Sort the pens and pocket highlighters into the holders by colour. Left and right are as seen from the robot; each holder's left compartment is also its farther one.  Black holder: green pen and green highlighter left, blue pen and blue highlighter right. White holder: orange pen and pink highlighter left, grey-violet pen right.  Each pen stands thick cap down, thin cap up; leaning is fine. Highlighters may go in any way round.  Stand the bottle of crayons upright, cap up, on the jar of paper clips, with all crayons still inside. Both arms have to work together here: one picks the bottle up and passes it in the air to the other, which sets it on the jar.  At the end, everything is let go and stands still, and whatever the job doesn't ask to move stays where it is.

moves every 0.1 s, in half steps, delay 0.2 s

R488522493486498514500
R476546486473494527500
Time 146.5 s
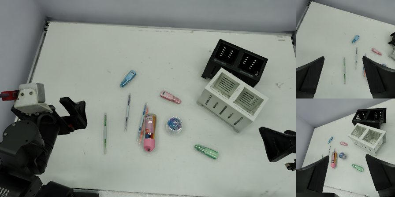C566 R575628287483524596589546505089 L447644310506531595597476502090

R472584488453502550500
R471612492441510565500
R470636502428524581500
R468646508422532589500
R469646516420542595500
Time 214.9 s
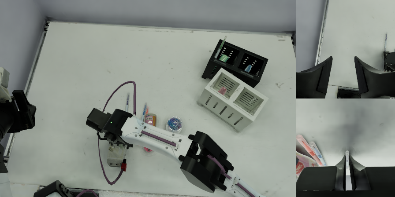C566 R481710315499598521400498508006 L417645308496557582600499506051

R508502493
R508502493
R508502493
R507502495
R507502495
R507502495
R507502495
R507502495
R507502495
R507502495
R507502495
R507502495
R507502498
R507502498
R505502497
R504502495
R502502497
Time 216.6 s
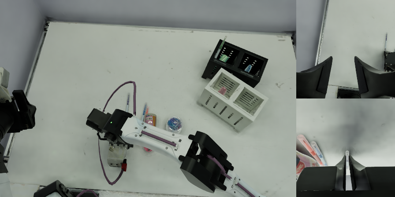C566 R482710315500598521400499508006 L417645308496557582600499506051

hold
hold
hold
R500494497 L505506504497496498500
R500484500499500504494 L508514509494492495500
R500454503504504511494 L537530524489494489500
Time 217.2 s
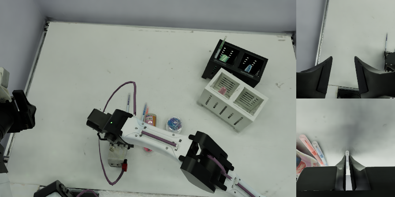C566 R482710315501598521400499508006 L417645308496557582600499506051

R499426507508508519494 L566544539484500485500
R506386518517532536494 L599566552478506480500
R507346533528554555494 L614584559471506479500
R527312540535578569494 L621594560466506481500
R542292543540594578494 L624596560466504486500
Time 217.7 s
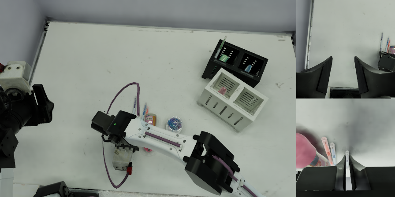C566 R492707310506598518401503516007 L433653314508566575599490498051

R566298536538606581494 L623596554465504493500
R582312532536612580494 L627596549464504500500
R589326527532614582494 L626590541467506507488
R587330525531614583494 L624580540469506511488
R580332530529612589494 L620572539470508515480
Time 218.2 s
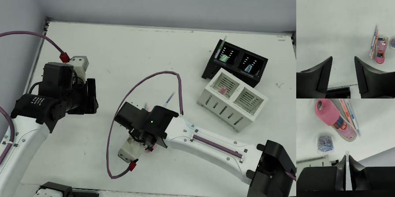C566 R513679309492595531429473565007 L460676322519586548598484490049

R577330535528610596494 L617574536468508518488
R579336545526608602494 L614574536470510519485
R579342555527606608494 L609574533470510522492
R579346570530602613494 L596562527477510520495
R580346583535600617494 L583550524482508519500
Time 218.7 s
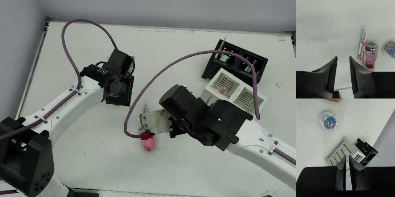C566 R536657309482585549499450587007 L486692331515595528598490482023

R588350598541596616494 L556532516489506514500
R597348607548592614494 L538518513494504511500
R605352609557586606494 L516508502497502508500
R611350608564582599494 L504502495498500506500
R600360599568570585494 L499502492498500506500
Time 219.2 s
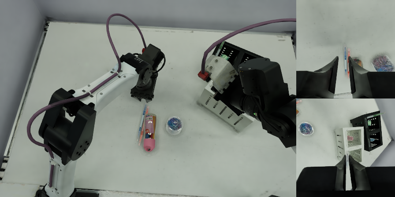C566 R562643320482569570575463556007 L499699338512597522597493478022

R591366592571562571494 L497502490497500508500
R563386575566548555494 L497502490497500508500
R544402563561538543494 L497502490497500508500
R520414549554526532494 L497504488497500508500
R509420540550518524494 L497504488498500506500
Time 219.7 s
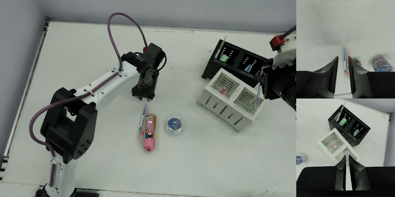C566 R581641329496554584598488513007 L500698339512597523597493478022

R503418535545512518494 L497504490
R501416531541510512494 L497502495
R501406534542508508494 L497502498
R503402535543506506494
R501400537543506506494
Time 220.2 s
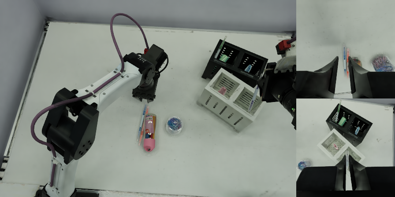C566 R581646328497554584600495507007 L499699337509597522597496478022

R503398538545506505494
R501400537545504505494
R503400538545504505494
R503404535542504505494
R501418534536504503494
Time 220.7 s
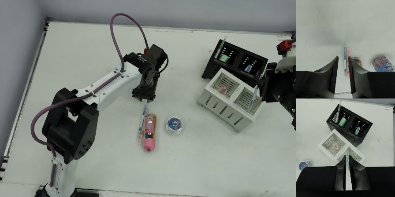C566 R581644329496551586600496506007 L499699337509597522597496478022

R502434532529504502494
R503448528523502500494
R500456523519502502494
R499464517514500501494
R500474513510500500494
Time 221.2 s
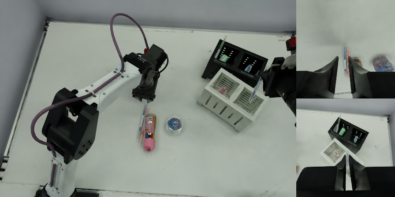C566 R581637331497541591600497504007 L499699337509597522597496478022

R499488507
hold
R500508500
R500510500
R500508497
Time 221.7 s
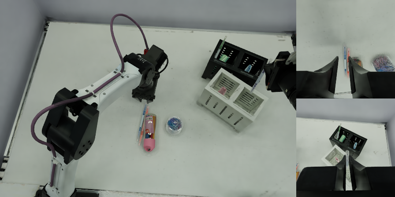C566 R581633333497536593600497504007 L499699337509597521597496478022

R500506497
R500506497
R500506497
R500506497
R500506497
R500506497
R499496507507500501494 L497504495494500501500
R499488517517500501494 L493508487489500504500
R499516517519500502494 L493520487485500506500
R500552516516500502494 L491532488480500509500
R501592506509500502494 L497536498481498508500
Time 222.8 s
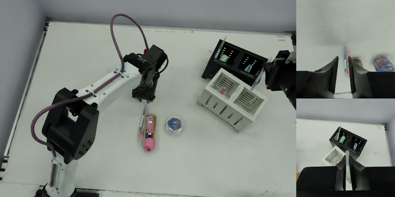C566 R581632335497532595600497504007 L499700336508598520597496478022

R502600504507500501494 L501532506483498505500
R500594503507500501494 L501518508489498501500
R502586501507500501494 L503508510493498499500
R500566503509500502494 L501500508
R500558503507500501494 L501496508
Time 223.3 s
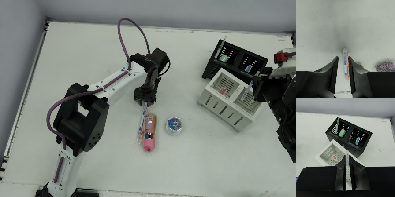C566 R581654334498535594600497504007 L499707336504599513598499478022

R500552503504500501494 L498496506
R501556498500500500494 L496496505
R501552496497500500494 L496498502
R502548491496500499494 L496498502
R501534493 L496498502
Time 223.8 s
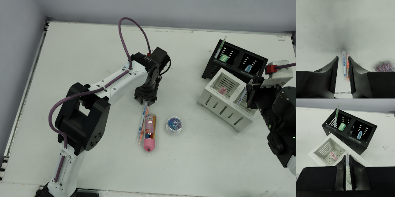C566 R582665334498535594600497504007 L500706337505599513598498478022

R501526493497500500494 L494500501
R502520494497500500517 L496500499
R502520494497500500517
R502520494497500500515
R501520496
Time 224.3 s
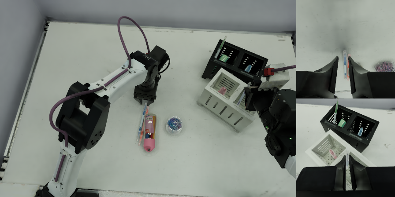C566 R582667333498536593600497504021 L499706337504599511598498479022

R501520496
R501520496
R499518494
R499512494
R498504499
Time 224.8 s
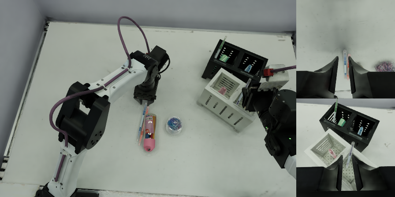C566 R582668333498537593600497503022 L499706337505599511598498479022

hold
hold
hold
hold
hold
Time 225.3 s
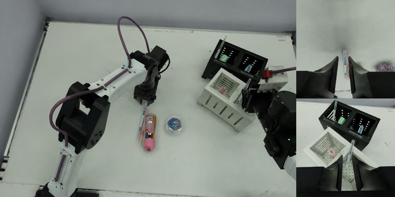C566 R582669333498537593600497503022 L499706337505599511598498479022

L500502503
L500504503
L503512502499500502500
L506518502
L505518504
L502514501499500502500
L502510501
L502510501
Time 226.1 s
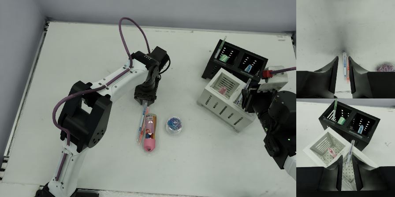C566 R582669333498537593600497503022 L500708338504599510598498479022

L500510500
L498510499
L498510499
L498510499
L498510499
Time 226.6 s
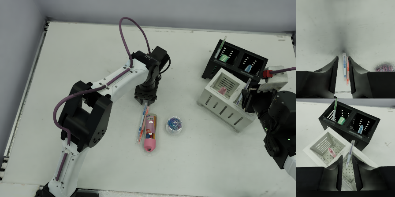C566 R582669333498537593600497503022 L500708338504599510598498479022

L498510499
L498508499499500502478
L498508499499500502478
L497508498500500503487
L497506498500500503495
L497506498500502503495
L495506496500502503495
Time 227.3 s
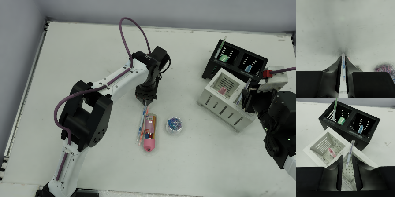C566 R582669333498537593600497503022 L500709338505599510598497479007

L497506498
L495506496
L497506498
L497506498
L497506498
L497506498
L497506498
L497506498
L497506498
L497506498
L497506498
L497506498
L497506498
L495506496500500503514
L495506496500500503509
L497506498500500503507
L501494498
L498494499
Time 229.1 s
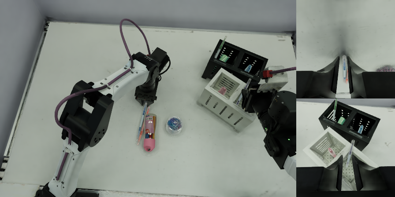C566 R582669333498537593600497503022 L500710338504599510598498479016

L498494499
L498494499
L498498499
L500500500
L500502500
L500506500
L500506500
L500506500
L500506500
L500506500
L500506500
L500506500
L500506500500500500485
L500506500500500500485
L497506500499500502492
L494506501499500502493
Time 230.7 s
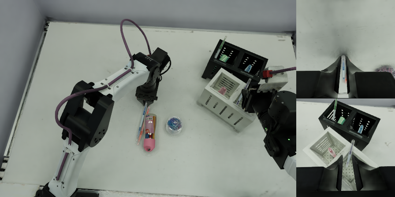C566 R582669333498537593600497503022 L501710338505599510598497479008

L494506501499500502493
L494506501499500502493
L494506501
L494506501
L494506501
L494506501
L494506501
L494506501
L494506501
L494506501
L494506501
L494506501
L494506501
L494506501
L494506501
R482488501506486499500 L492498504502500501493
R463476501510470497500 L489490504503498500493
R445436505526456493500 L481466508505496497493
R433400508543446488500 L476442511509492492493
R422378502562438483500 L481410505505484481493
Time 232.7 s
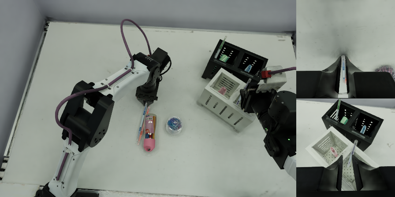C566 R579669333490537592599497512022 L501710338505599510598497479008

R411372493573430479500 L484378500501476473493
R400404472579424474500 L519348505495464455493
R393442451579422468500 L553328501487456439493
R390466433583420463505 L588328508479450427493
R387466424589418461505 L607330516472446419493
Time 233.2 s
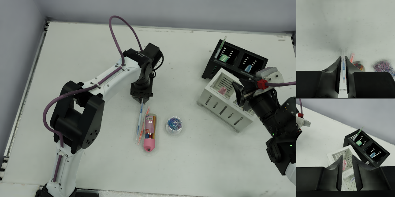C566 R566656331457508590587478544022 L499701338513599509599487493008

R397472424591422459514 L609338523465446419493
R408482422589426461511 L605352525459450419493
R425484430580438466509 L592380522453456424493
R439486439571448472500 L578396518451462430493
R458486457552464480500 L562408516456470442493
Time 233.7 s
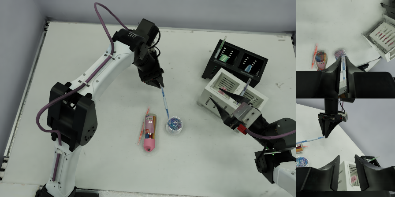C566 R550659321421491561554442561037 L517682345550587506583451527008

R471492469537476486500 L551406520467476448493
R484498482519488492500 L536414519480482461493
R490506490509494495500 L522424515487486472493
R493508492 L513430513495492478493
R495508493 L510432510499496479493
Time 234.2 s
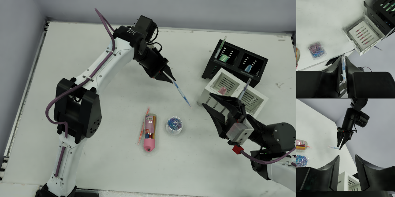C566 R545657317412486546540426554037 L524680347564577498566446552008

R495508493 L507434508502498481493
R495508493 L505434507504500482493
R495508493 L505436507504500482493
R497508495 L505434507504500482493
R498506496 L503440505504500485493
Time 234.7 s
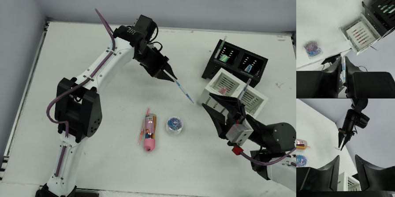C566 R545657317412486546539425553037 L525678348566575498564446554008

R500504497 L502454501504500488493
L501468496502502494493
L501476493
L499478494
L499482494
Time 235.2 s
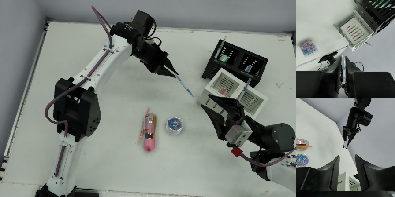C566 R545658316412487545539425554037 L526674349570571498560442555008

L498484496
L498490496
hold
L500504497
L500506500
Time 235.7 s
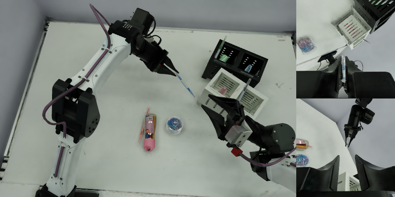C566 R545658316412487545539425554037 L526670349571570499560441554008

L500508500
L500506500
L500506500
L499506502
L499506502
L499506502
L500506503
R496504512494506501500 L500506503
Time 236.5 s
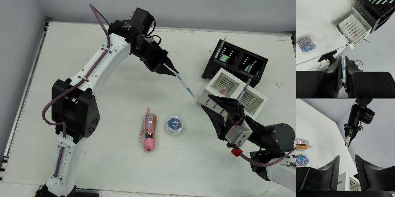C566 R545658316412487545539425554037 L525671349571571499560441553008

R493510522492514501500 L500506503
R475504531492512501500 L500506503
R462498541493512499500 L499506502
R456486547496508499500 L500506503
R454472548503508500500 L499504502
R466470540504506501500 L500504500
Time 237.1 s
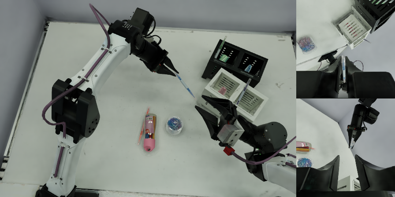C566 R537660317412489545538427557037 L525671349571571499560441553008

R476474530504504501500 L500504503
R489480524504504501500 L502504501
R497480520504504501500
R498482519504504501500
R501482518504504501500
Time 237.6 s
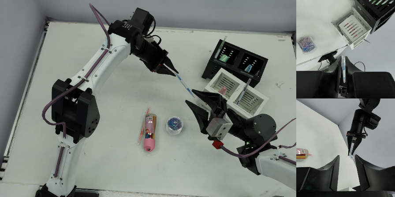C566 R532657320411488545538426556037 L525671349570571499560441553008

R499482517504504501500
R501482518504504501500
R499482517504504501462
R500484516502504501462
R501492511500504500475
R501502506497502500494
R502502504498502499494 L501504498
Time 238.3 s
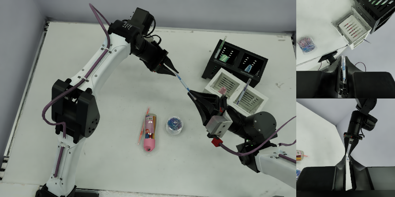C566 R532655322412487545539425554007 L525671349570571499561441553008

R502502501500502500494
hold
hold
hold
hold
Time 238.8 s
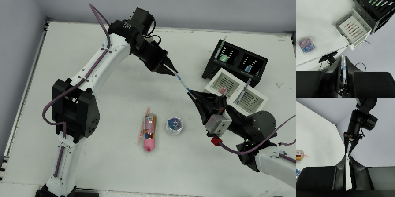C566 R532655322412487546539425554007 L525671349570571499561441553008

L501500498498500499526
L500500497498500499526
L500500497498500499523
hold
hold
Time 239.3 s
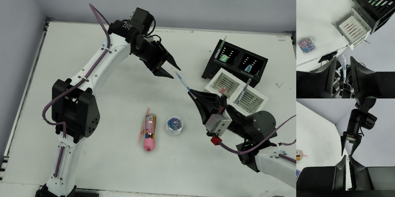C566 R532655323413487547540425553007 L525671349570571499560441553033

R498500496
hold
L491500493496500502500
L483496486493500502500
R508520503484508500494 L473478502506502499500
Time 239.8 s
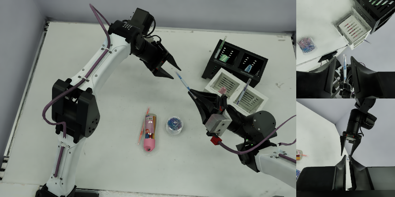C566 R533655323413487547540425553007 L525671349570571499560441554033

R516542512470518499494 L464464517518502499500
R526566505453526498494 L435446525537500501500
R533580493438530497494 L409430525556498503500
R547552489433532501494 L376424496568498511500
R556522493432534502494 L354416479582498516500
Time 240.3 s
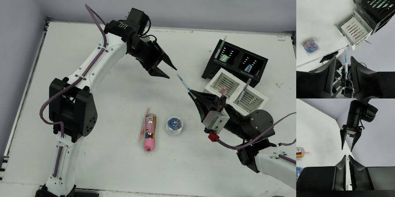C566 R534660323416495555543432559007 L518672350570571501561440552033

R572466516435538508494 L340424463585498524500
R580416540442540513494 L334438458586498530500
R597386561444548517494 L331454456581498536500
R604388562440552518494 L329468452575498544500
R613418556431560522494 L328474446568498549500
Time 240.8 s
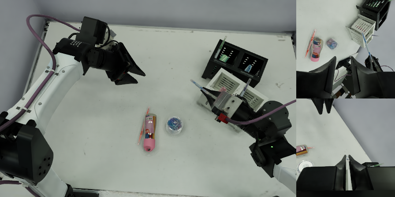C566 R545646328429506570559451564007 L489660337562571532566430527033

R622438553425566525494 L329476439563500555500
R636468551420576531494 L332478436560500560500
R647484550417584534494 L332480431553500565500
R654490553425590537494 L335482431545500569500
R657488556432594538494 L338482431540498572500
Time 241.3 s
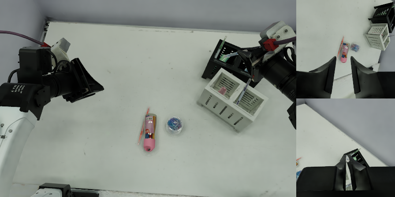C566 R567624342459524588586479546007 L458654324542567561582443506033

R641494560450586537494 L344482436533496574500
R628498560466578534494 L350482438529494574500
R594518549483556528494 L370484448519494566500
R569524545498540522494 L388486458513494558500
R542548518500524516494 L425492472505498545500
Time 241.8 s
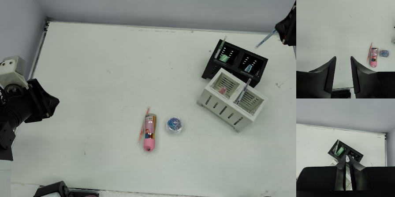C566 R591620359496544590600503503007 L428647312510559580597478504033

R525564504499514512494 L449496480502500532500
R517568491494510508494 L472500488499502520500
R515544481495508506494 L482502491499500514500
R512500484505508504494 L491502495498500509500
R511476489510506503494 L495502496498500506500
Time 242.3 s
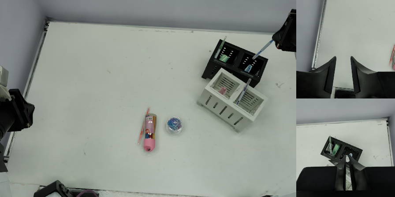C566 R595637360500553585599509494007 L418645309498557582600495506033

R512466491510506503494 L494502495498500506500
R512468491510506503494 L494502495498500506500
R512472491509506502494 L495502496
R512472491509506502494 L495502496
R509474492508506503494 L495502496
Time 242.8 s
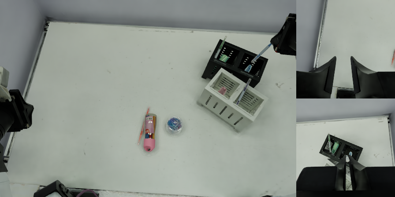C566 R595638360500553585599509494007 L418645308498557582600497504033

R507484495506504502494 L497500498
R504496498
R502508501
R500512503
R500510503
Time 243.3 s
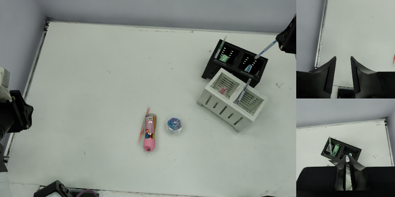C566 R596633359502549587599510492007 L417646308497558582600498505033

R500508503
R500508503
R500506503
R500506503
R499506502
R499506502
R502496514508500499494
R503488528520498498494
R506518528520498498494
R509544520517498498494
R511572509512498497494
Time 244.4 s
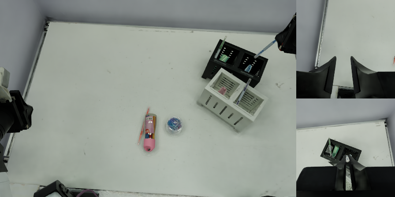C566 R596635361502546589599510492007 L417646308497558581600498505033

R512576501512498497494
R510562500512498497494
R507564495508496499494
R503584490496496499494
R502600484487496500494
